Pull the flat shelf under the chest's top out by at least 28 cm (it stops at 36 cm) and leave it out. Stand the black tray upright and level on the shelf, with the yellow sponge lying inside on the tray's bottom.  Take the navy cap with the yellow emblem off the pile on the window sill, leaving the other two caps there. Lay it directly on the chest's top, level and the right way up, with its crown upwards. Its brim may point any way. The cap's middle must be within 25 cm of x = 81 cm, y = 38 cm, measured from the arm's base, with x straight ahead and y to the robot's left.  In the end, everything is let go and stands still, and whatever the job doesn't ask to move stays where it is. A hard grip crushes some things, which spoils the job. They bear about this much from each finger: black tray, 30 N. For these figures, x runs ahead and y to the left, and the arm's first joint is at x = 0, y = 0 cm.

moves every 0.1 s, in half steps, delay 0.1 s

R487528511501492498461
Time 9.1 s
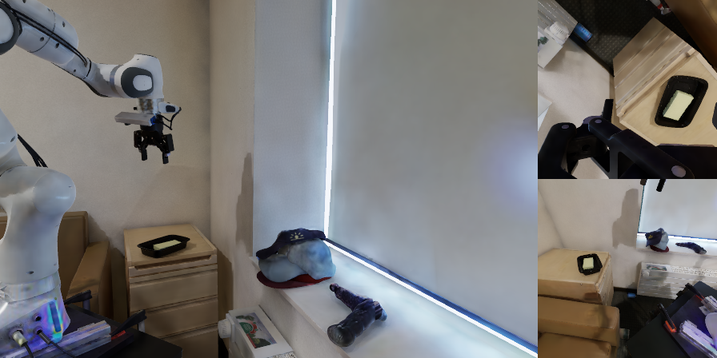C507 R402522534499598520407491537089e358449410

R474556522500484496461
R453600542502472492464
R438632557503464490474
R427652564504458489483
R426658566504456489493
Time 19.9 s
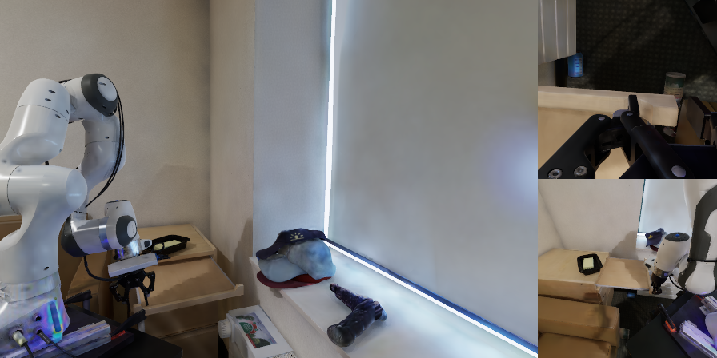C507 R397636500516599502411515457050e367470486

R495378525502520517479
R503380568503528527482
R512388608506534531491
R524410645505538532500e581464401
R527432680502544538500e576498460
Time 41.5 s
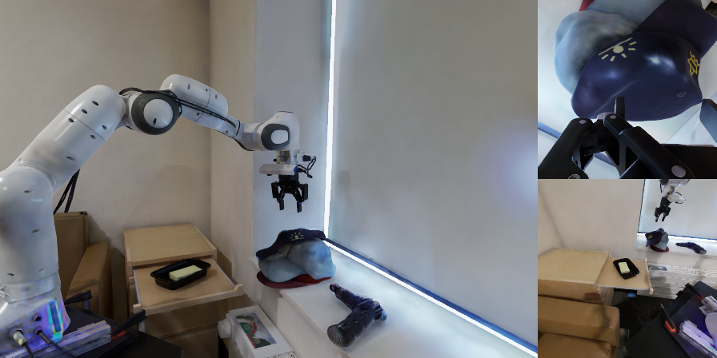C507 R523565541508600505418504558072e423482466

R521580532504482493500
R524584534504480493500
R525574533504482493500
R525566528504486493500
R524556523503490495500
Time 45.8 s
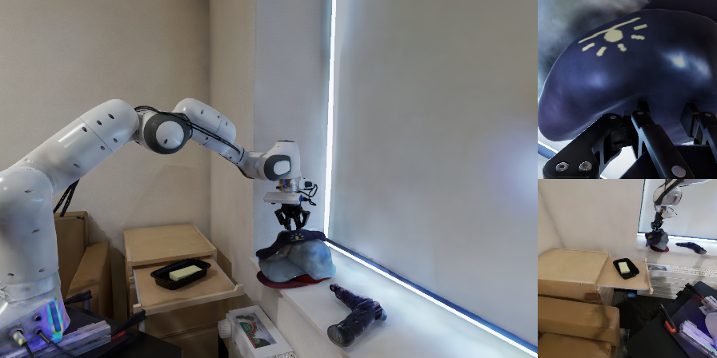C507 R527588547512599508414506551035e428493469

R492366498
R466372487501496503490
R441384483
R414420474503496506490
R392452467504498509490
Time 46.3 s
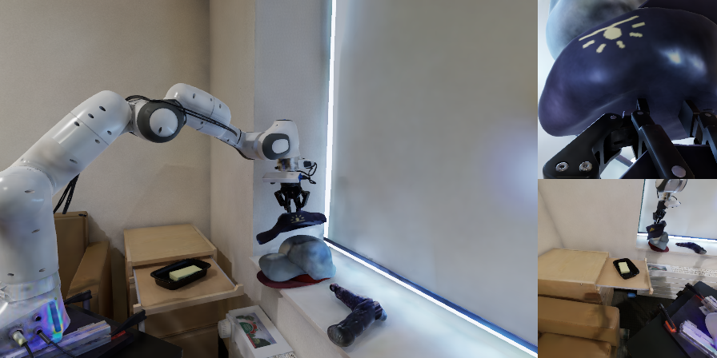C507 R525569548514599509414507550035e424485467

R383472459506498510490
R410482465506500506490
R409484462507500504490
R406486463507502504490
R395486461507502504490
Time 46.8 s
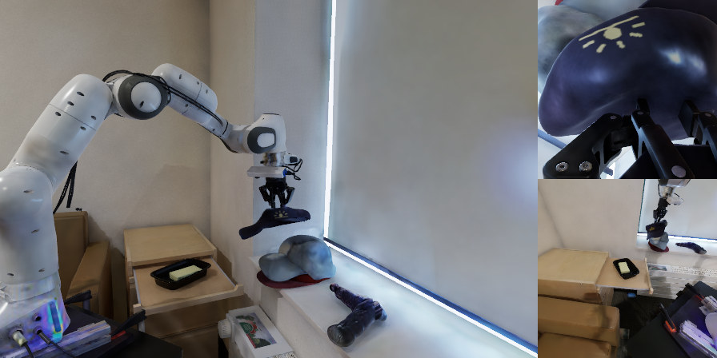C507 R509566544509599510413503549035e414471461

R413482467508502502490
R410480468508502502490
R406480467508502502490
R397482467508502502490
R417482472508502502490
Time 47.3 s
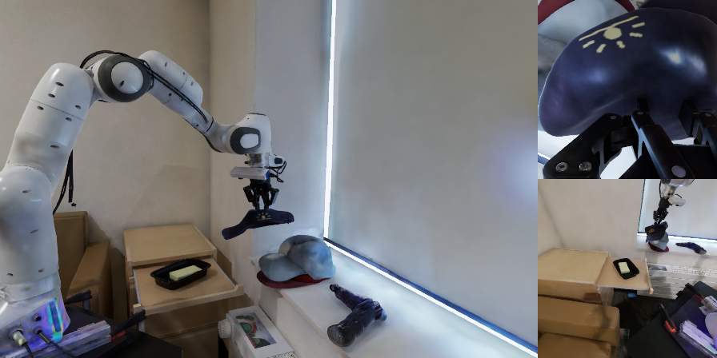C507 R493566540506599512413499549035e405462456

R414484477508502502490
R412486480508504502490
R409488485509502500490
R403490493511502501490
R399492500511504501490
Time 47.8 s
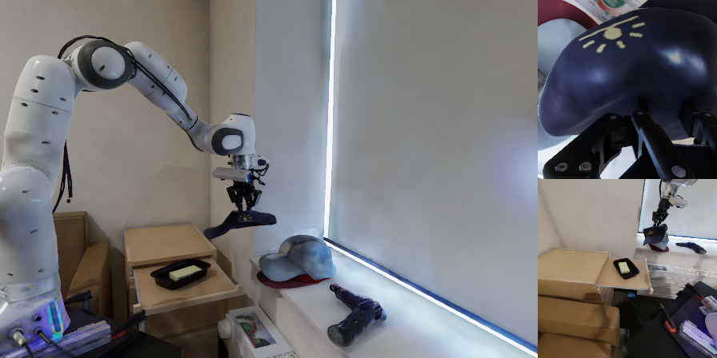C507 R479567538503599515413495550035e397456452

R408492503508504502490
R411494512508504502490
R413496524510504503490
R420496528511504501490
R423500539511504501490
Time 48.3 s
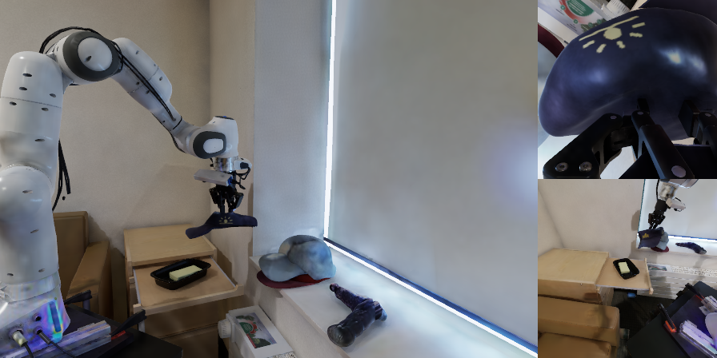C507 R463569541500598518413491549035e390453450

R425504547510506503490
R430504550510506503490
R434506559510506503490
R439508567510504503490
R442514575510504503490
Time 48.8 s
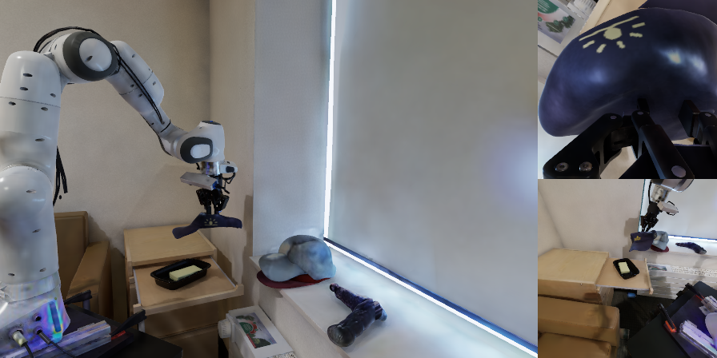C507 R449572549497597522414486549035e388452451

R461510561508504502490
R463514566507506504490
R466514573509506505490
R461516586509504505490
R469512579509504505490
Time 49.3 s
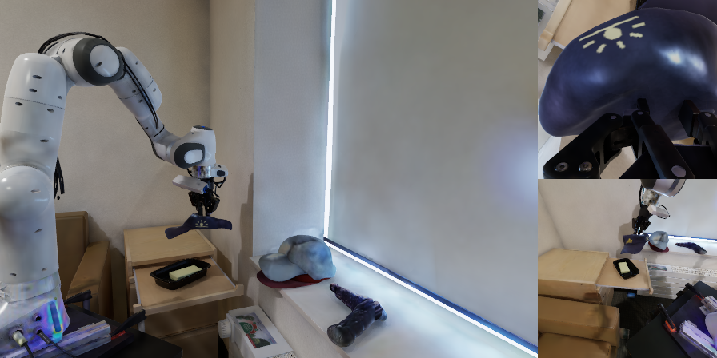C507 R438576560495597525414483549035e389454456

R467512582509504505490
R467514587509504505490
R461516593509504505490
R471512580507504504490
R469514583507504504490
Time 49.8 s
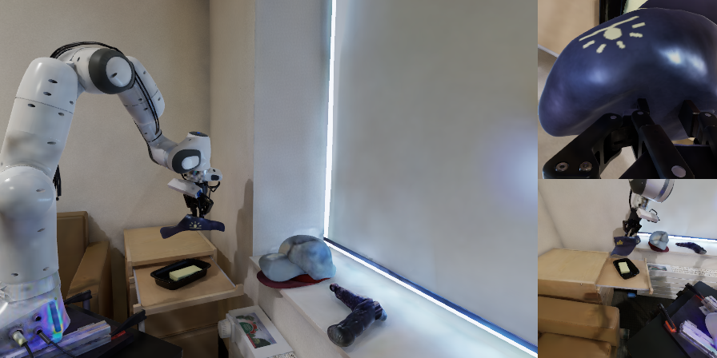C507 R430580571492596528415479548035e392457461

R468514585507504504490e511530550
R464516592510504503490e511534554
R473514581508504502490
R470514582507504504490
R471516584507504504490
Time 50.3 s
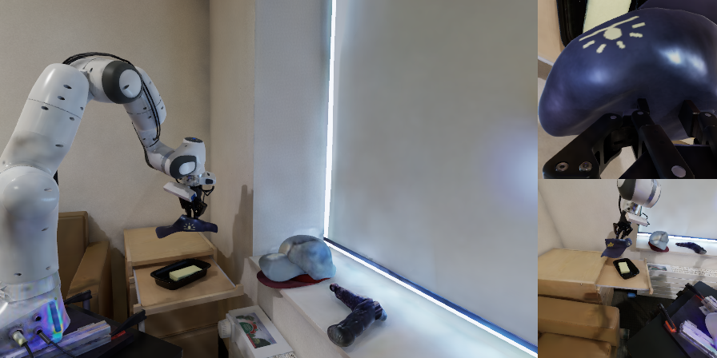C507 R421585584489594531415475547035e394463469

R467518594509504505490
R475514580507504504490
R473516584507504504490
R471518587508504502490
R467518594508504502490
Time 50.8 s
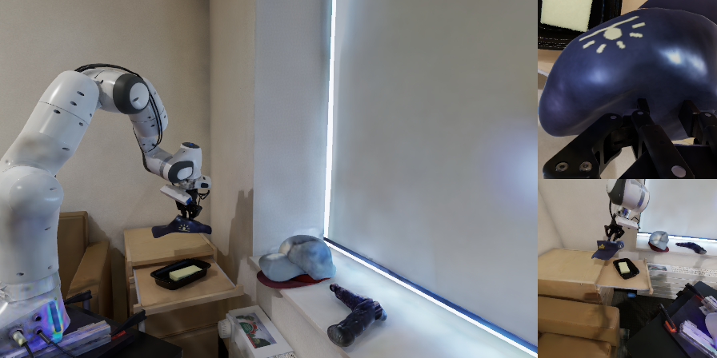C507 R413588596486593534416471546035e395468476

R475514580506504501490
R473516584506504501490
R471518587508504502490
R467520594508504502490
R474516582508504502490
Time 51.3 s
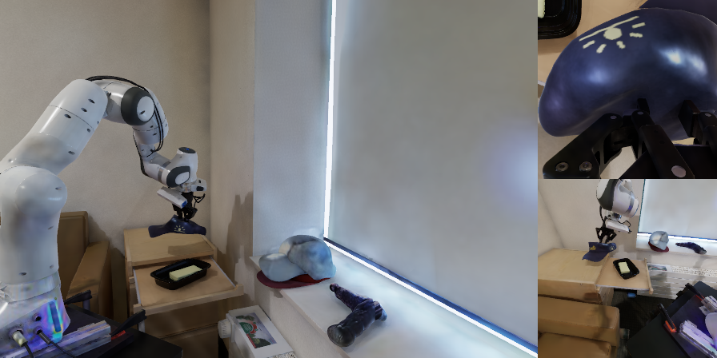C507 R405592608484592537417467546035e395475484

R475518585508504502490
R473518588508504502490
R468520597508504502490
R475516585506504501490
R474522586506504501490
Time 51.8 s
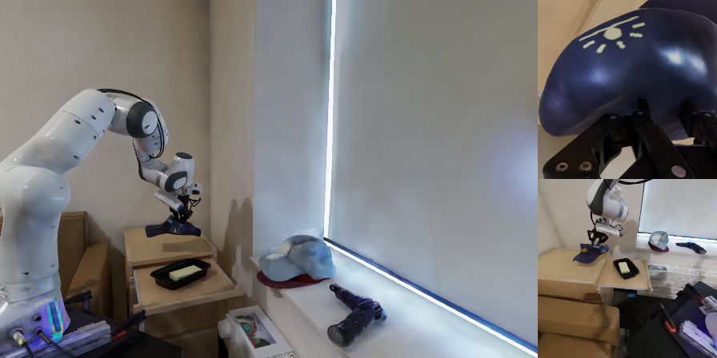C507 R397597619481590539418463544035e394484491

R473528588508504502490
R471532592508504502490
R475544585506504501490
R484550576504504500490
R493548565504504498490
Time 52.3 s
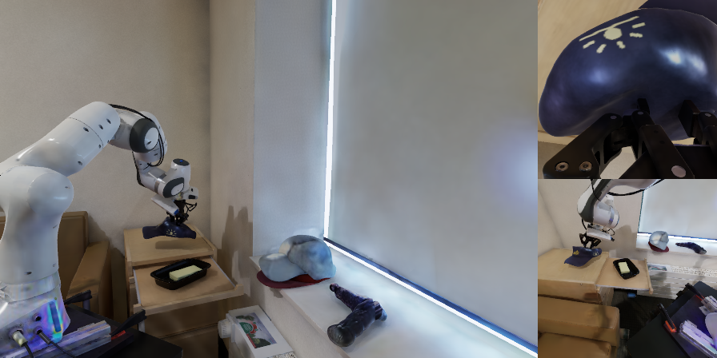C507 R389604630479588542419460544035e391494499

R499542555504504498490
R504534546504504498490
R507524541
R507518536504504498490
R509512533
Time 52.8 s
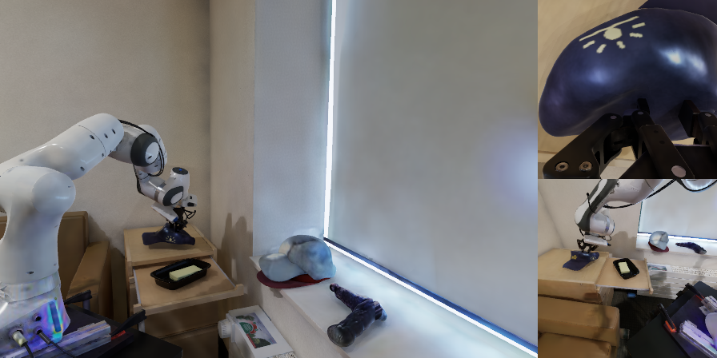C507 R388612635479588542419460543035e390503503

R507510529
R507510529
R506510526
R507508525
R508504523
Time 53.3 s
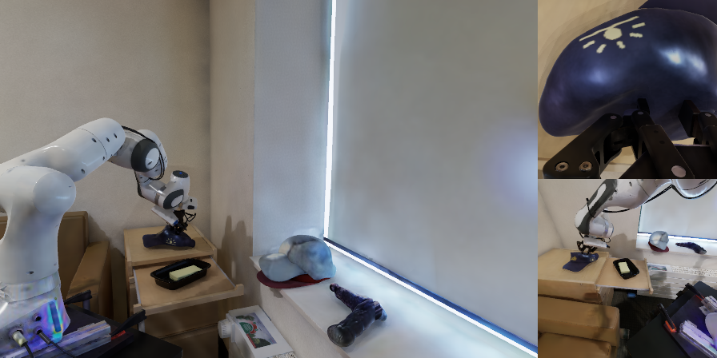C507 R387615637479588542419460543035e390507504

R509498521
R510494519
R509496517
R507496516
R507496513
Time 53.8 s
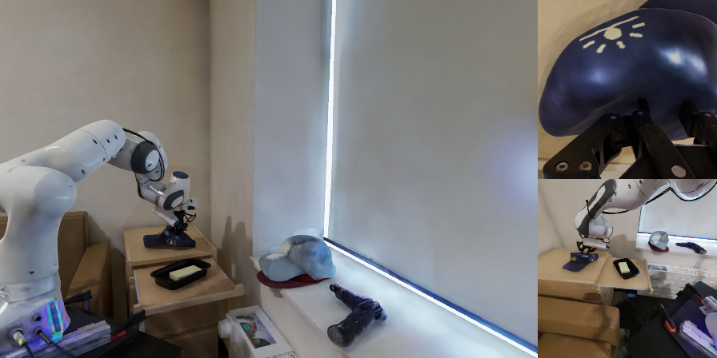C507 R388616638480588543419460544035e389509505

R504496509
R502498505
hold
hold
R500500496
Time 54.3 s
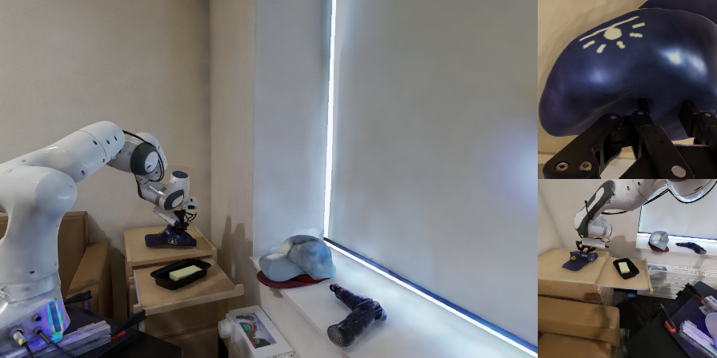C507 R388615640481588544420460544035e388510505

R500500496
R498500495
R498500495
R499500497
R499498497
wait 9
R500496500500500500530
R500496504500500500530
R501496503500500500530
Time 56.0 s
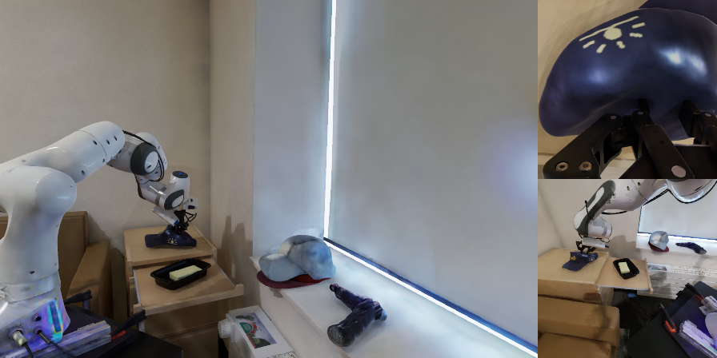C507 R388615640481588544420460544039e388510505

R501500503500500500522
R501484494500500500538
R502466488500500500529
R506434478500500500525
R508410465497500501519
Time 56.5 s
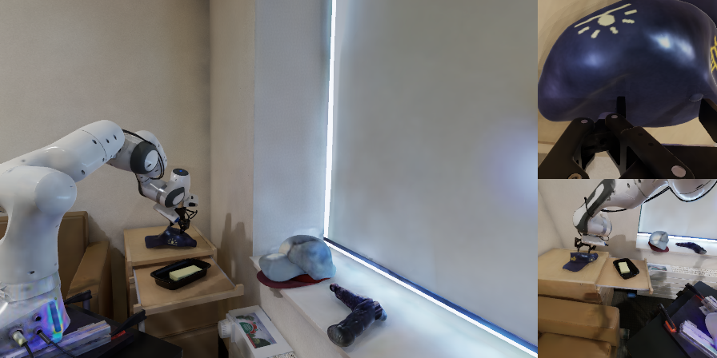C507 R389611641481587545419460544074e388508505

R506402457496500502510
R503406454
R498428455
R494452458
R492480466
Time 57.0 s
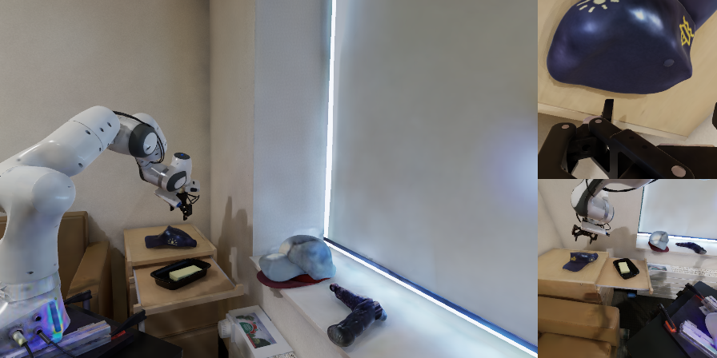C507 R392593638482588545419461544089e389496500

R490498473
R489506480
R488508484
R491506488
R493502492
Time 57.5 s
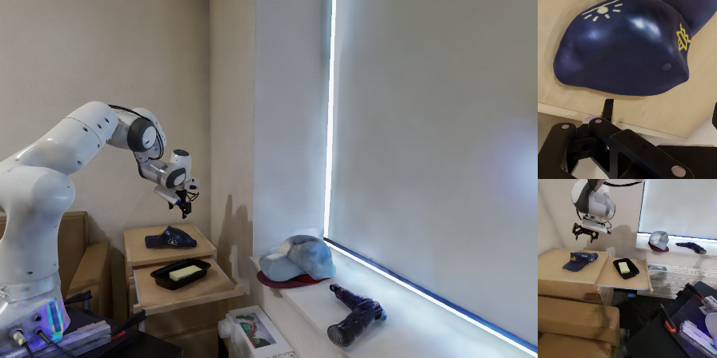C507 R391592635481588543419461544089e390492498

R498498496
hold
R501496503
R500498504
R500500504
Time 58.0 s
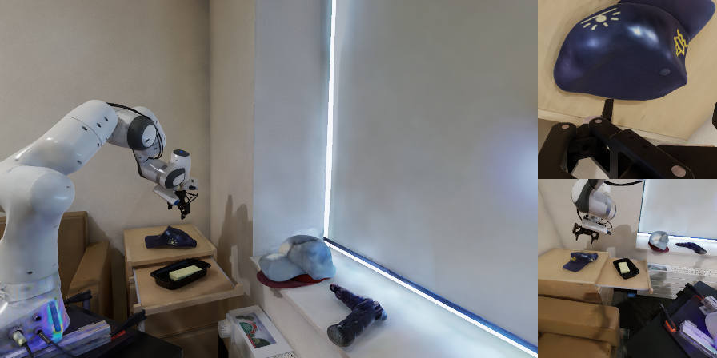C507 R391592634480588543420460545089e390491497

R500502504
R501502503
hold
hold
hold
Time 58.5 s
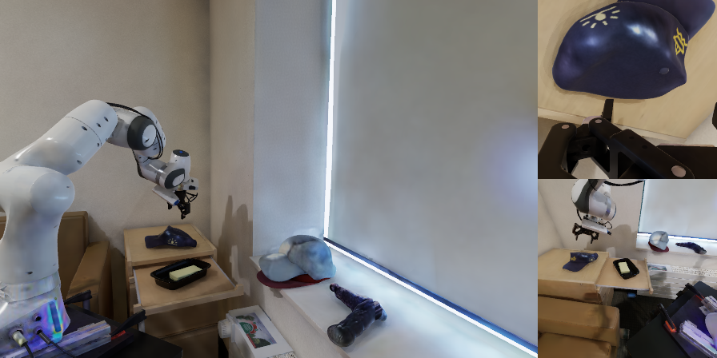C507 R391592634480588544420460544089e390491497

hold
hold
hold
hold
hold
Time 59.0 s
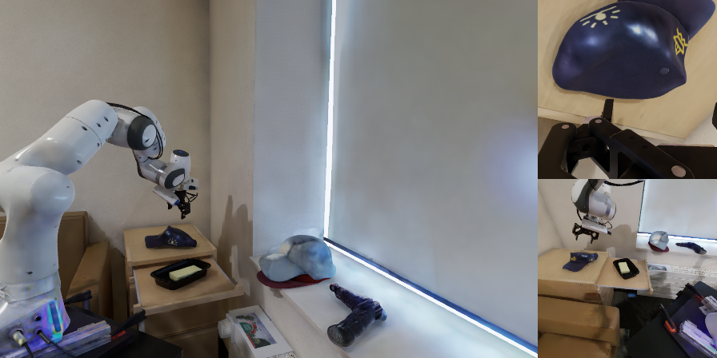C507 R391592634480588544420460544089e390491497

hold
hold
hold
hold
hold
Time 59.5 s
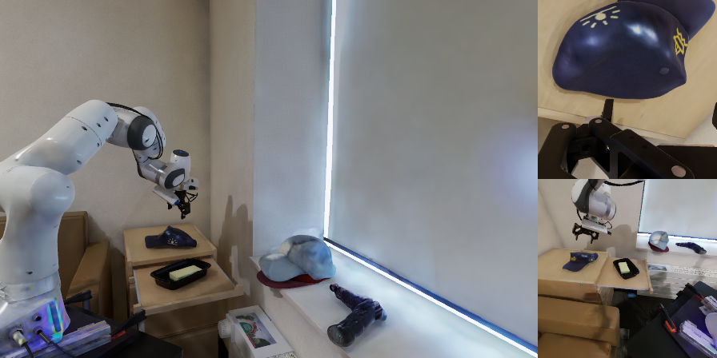C507 R391592634480588544420460544089e390491497

hold
hold
hold
hold
hold
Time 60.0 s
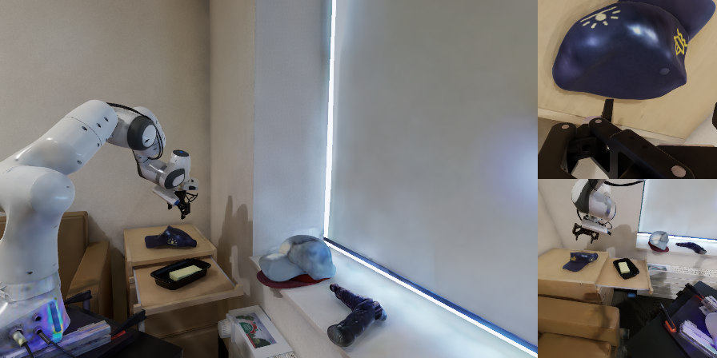C507 R391592634480588544420460544089e390491497

done
